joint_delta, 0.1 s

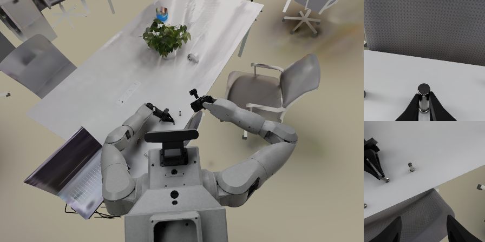R joints -62 -57 75 112 -100 -48 -34, 597 -146 263, 47 29 -83, 52 -86 0, 47. L joints 54 23 -81 -42 41 -26 78, 609 20 47, -37 -82 -43, -91 41 0, 11. Camera -122 -24 1362, 48 -2 -88, -7 -100 -2

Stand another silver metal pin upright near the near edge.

R499500500499501499501501 L500500500500500500500536
